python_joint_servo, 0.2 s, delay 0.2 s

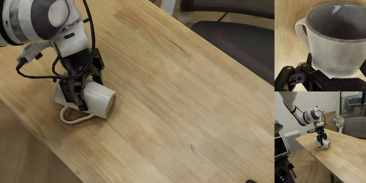R joints 56 52 -29 -103 6 133 97, 522 216 35, -8 -41 -91, 91 33 -23, 76. Camera 196 -247 894, 40 39 -83, 69 -72 0
arm.servo_j([0.984, 0.916, -0.503, -1.797, 0.101, 2.326, 1.696])
arm.gripper.move(0.076)

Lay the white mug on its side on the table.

arm.servo_j([0.983, 0.915, -0.507, -1.808, 0.070, 2.359, 1.691])
arm.gripper.move(0.084)
